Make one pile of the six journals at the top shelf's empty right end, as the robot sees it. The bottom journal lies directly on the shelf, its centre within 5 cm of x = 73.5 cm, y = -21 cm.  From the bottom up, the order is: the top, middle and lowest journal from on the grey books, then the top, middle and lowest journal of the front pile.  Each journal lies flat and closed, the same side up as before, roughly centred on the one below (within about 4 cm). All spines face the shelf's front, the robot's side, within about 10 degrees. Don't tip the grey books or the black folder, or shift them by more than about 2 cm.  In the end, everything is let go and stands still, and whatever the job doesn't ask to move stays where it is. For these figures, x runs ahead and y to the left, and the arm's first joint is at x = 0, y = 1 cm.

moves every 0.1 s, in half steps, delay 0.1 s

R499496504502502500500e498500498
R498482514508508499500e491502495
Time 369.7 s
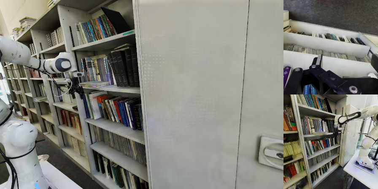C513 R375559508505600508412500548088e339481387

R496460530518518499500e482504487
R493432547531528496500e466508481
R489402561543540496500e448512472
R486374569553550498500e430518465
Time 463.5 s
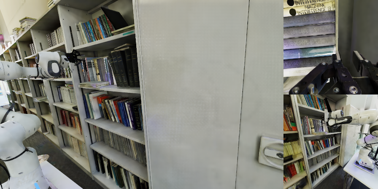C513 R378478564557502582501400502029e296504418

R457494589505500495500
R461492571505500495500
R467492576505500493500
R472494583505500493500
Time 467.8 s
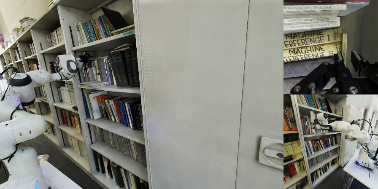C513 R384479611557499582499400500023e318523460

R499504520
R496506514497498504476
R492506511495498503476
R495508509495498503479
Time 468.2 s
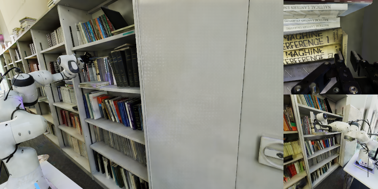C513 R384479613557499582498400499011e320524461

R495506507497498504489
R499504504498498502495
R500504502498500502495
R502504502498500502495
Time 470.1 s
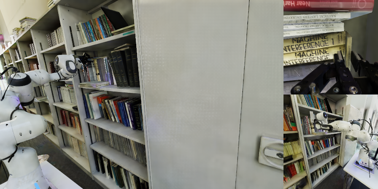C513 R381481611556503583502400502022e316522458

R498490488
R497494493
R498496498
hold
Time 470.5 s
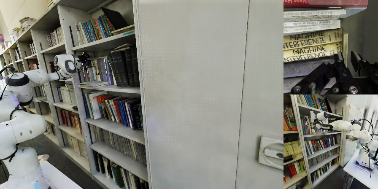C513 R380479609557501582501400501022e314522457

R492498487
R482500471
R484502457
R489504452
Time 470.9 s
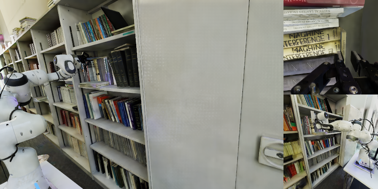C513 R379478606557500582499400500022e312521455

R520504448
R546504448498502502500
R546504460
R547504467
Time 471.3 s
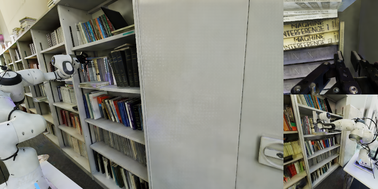C513 R383478599558499581499400500022e308518451

R536504475498500502500
R529506480
R522506485
R511506494
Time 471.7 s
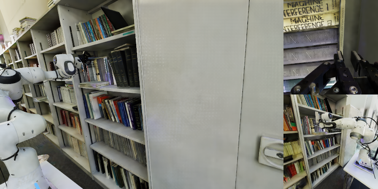C513 R390478594560499580498400500022e309515448

R509504497
R506502499
R506502499
R508500499
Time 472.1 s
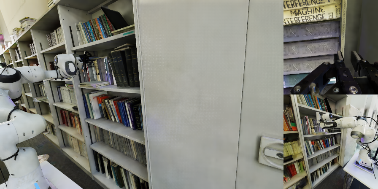C513 R393479593560499580498400500022e310513447

R508500499
R506500499
hold
R497498506
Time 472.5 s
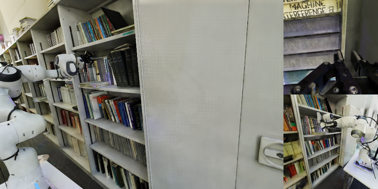C513 R395479591560499580499400500022e311511447

R493498507
R491498509
R491498509
R491498509
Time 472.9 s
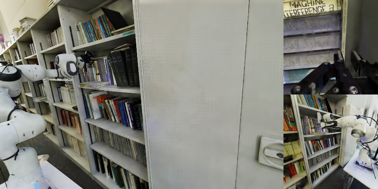C513 R395479591559500580499400500022e311511446

R491496507
R495494505
R497494506
R499496504
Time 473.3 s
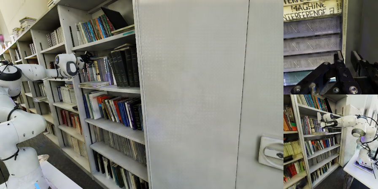C513 R394479592558500581500400501022e312510446

R499496504
R499498504
hold
hold
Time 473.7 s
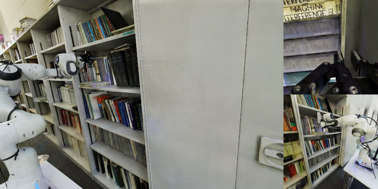C513 R394479592558500582500400501022e313509445

hold
hold
hold
hold
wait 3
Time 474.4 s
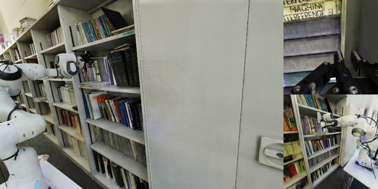C513 R394479592558500582500400501022e313509445

hold
hold
hold
hold
hold
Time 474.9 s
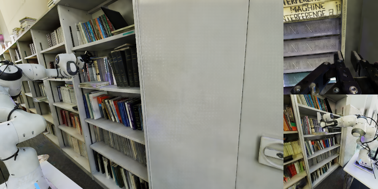C513 R394479592558500582499400501022e313510446

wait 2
R502498516500502502500
R501498536
R503500545
R507502546
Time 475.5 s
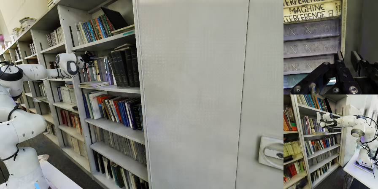C513 R394478595558501581499400502022e314511448

R510504540
R511502534
R512500530
R510498528
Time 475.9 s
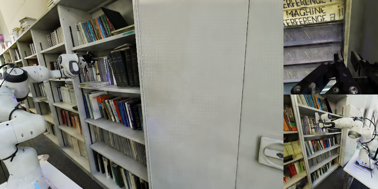C513 R396479600559500581498400502022e316515453

R505496519
R502496512
R497496508
R495498505
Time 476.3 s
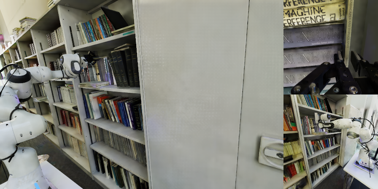C513 R398479602559500581498400502022e318516455

R495500505
R495500503
R498500502501500504477
R500500500502500502477
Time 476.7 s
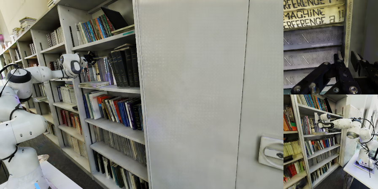C513 R397479603559501581499400501020e319516455

R500500500502500502480
R500500500502502500490
R500500500500502500494
R500500498500502500494
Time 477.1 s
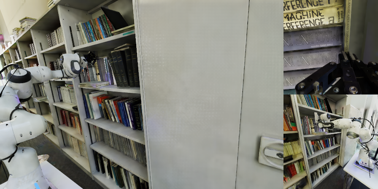C513 R397479603559501581500400501006e319516455

R500500498500502500494
hold
hold
hold
hold
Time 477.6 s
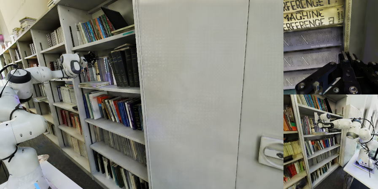C513 R397479603559501580500400501006e318517456

R499500494
R496500489
R492500483
R491500478
R488500474
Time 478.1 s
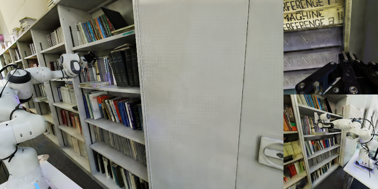C513 R397479602560500580500400501006e318517455

R488500470
R490500474
R493502479
R497502481
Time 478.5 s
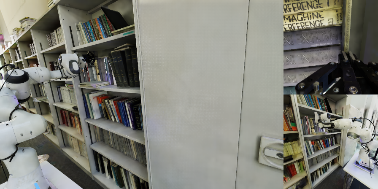C513 R395479601560501580500400501006e316516454

R500502484
R500502486500498500514
R500502488500498500514
R499502490500498500513
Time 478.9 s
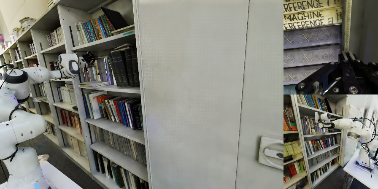C513 R396479599560501580500400500015e315516453

R499498494498498498505
hold
hold
R497498504
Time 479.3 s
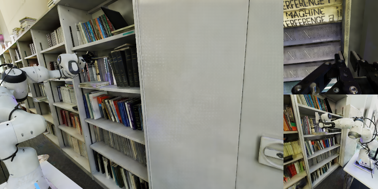C513 R396479598560501580500400501020e314515452

R497502506
R497502506
R499502506
hold
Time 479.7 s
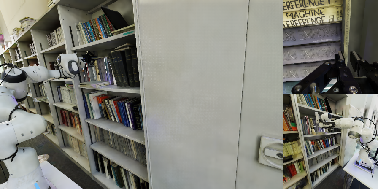C513 R395479598559501580500400501020e315515452

R502498502
R502496502
R502496502
R502496502
R502496502
R502498502
R502498502
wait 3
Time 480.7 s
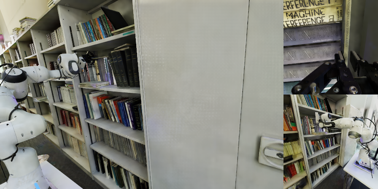C513 R396479598559501580500400501020e315515452

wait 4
R505500507
R510500514
R515500518
R517500523
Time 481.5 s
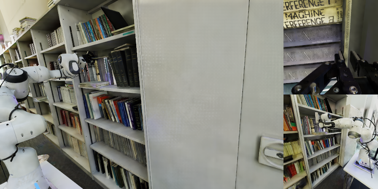C513 R396479600559500581499400501020e316515453

R513500518
R506502513
R501504508
R497506506
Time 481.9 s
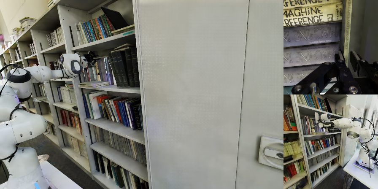C513 R398478601559500581499400501020e319515455

R497506506500500502480
R497508504500500502480
R499506504500502502483
R502504502500502502493
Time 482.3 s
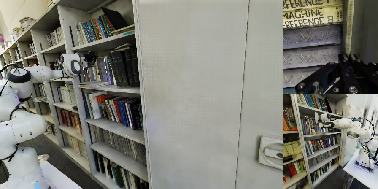C513 R398478602559500581499400501007e319515455

R502504502500502502493
R502502500500502502493
hold
hold
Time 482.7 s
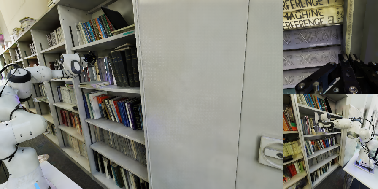C513 R398479602559500581499400501007e319516455

hold
hold
R490498482502500498493
R479492467507500497493
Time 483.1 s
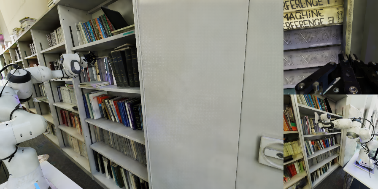C513 R398479602559500581499400501007e317516455

R464490440507500497493
R452490416507500497493
R452490416507500497493
R453490406507500497493
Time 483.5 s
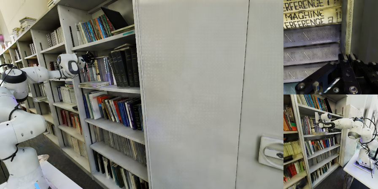C513 R393478596560500580499400500007e312515450

R456492400
R459494393
R469496410
R467500408
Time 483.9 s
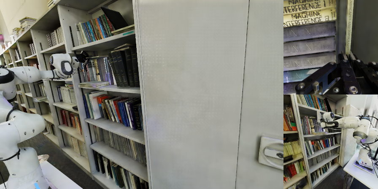C513 R386477585561498580500400498007e303513441

R467502406501500496493
R465502398
R470502415
R467504412501502494493
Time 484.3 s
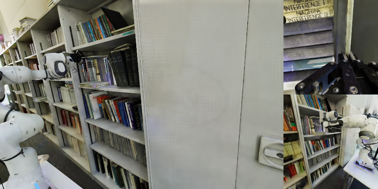C513 R380476574560499580501400498007e296512431

R467506408499502492493
R464506400499504492493
R472508415499504492493
R475510411499502494493
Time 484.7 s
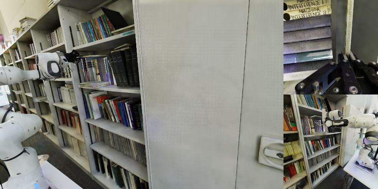C513 R374475564561498579500400497007e290513421

R478510404497504493493
R481510394497504495493
R487510411497502495493
R489510407497502495493
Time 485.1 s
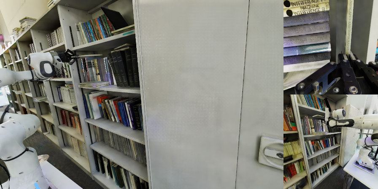C513 R370474552562497579500400496007e284515411

R496510402495502495493
R500508393495502495493
R501510411495502495493
R509512410495500495493
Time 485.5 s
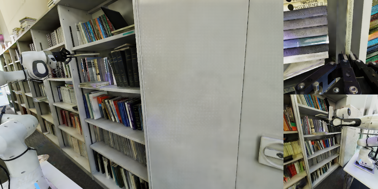C513 R368472540562497578500400496007e282517401

R518512408493500495493
R529512399492500497493
R526514419492500497493
R535516424492500497493
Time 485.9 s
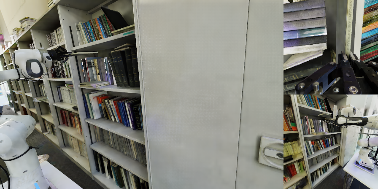C513 R370470528562497578501400496007e281518391

R547516428493500495493
R560514422493500495493
R552516439493500495493
R557516444493498493493
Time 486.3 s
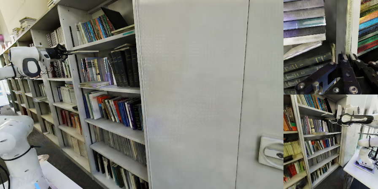C513 R377469517563498577502400496007e283516383

R562516451493496493493
R572514448493496493493
R562516463495496493493
R566518465493496493493
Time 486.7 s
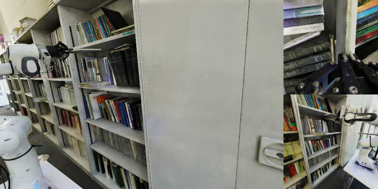C513 R385467507563498577502400496007e287513376

R568518466493496493493
R575516459493498491493
R559518472493496491493
R559518472491496491493
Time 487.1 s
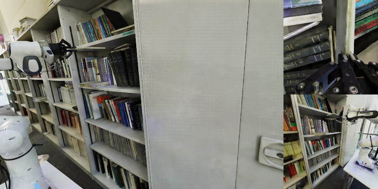C513 R395466499563498577503400495007e293509370

R561518473491496491493
R568514464492498489493
R556518474492498489493
R556518476491498491493
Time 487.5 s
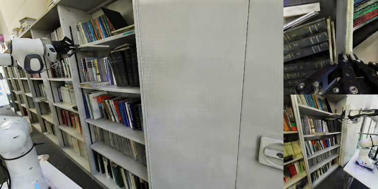C513 R405464491563498578503400495007e299506364

R558518474491498491493
R567516468492498489493
R554518480492498489493
R556520480492496489493
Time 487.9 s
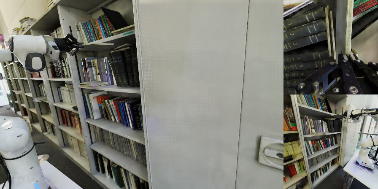C513 R414463483563498577503400495007e305504358

R556518480490496488493
R565516473490498488493
R551518485489498490493
R550516487489498490493
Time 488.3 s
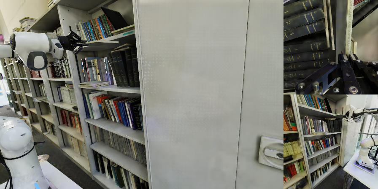C513 R424462475564498577503400494007e311503353

R552514488489496490493
R560510481489496490493
R548508491489494490493
R548500493489494490493
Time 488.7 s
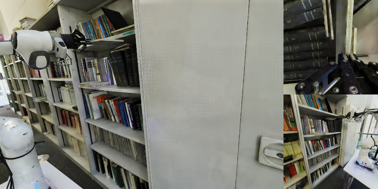C513 R433462467565497576503400494007e316503350

R547492495487494490493
R556486488487494490493
R542492502487494490493
R548466501487494490493
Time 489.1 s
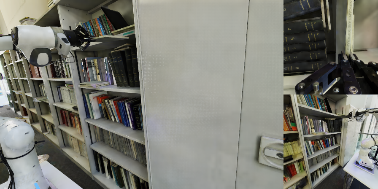C513 R441459459565497576503400494007e320503347

R554442504487494490493
R558408507487494492493
R561386509487496492493
R554394520487496492493
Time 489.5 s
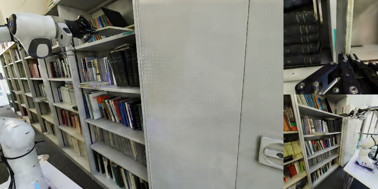C513 R447446452563496578502400493007e323501348

R550410530487498492493
R540450542487500494493
R529482551486500496493
R520506554486500496493
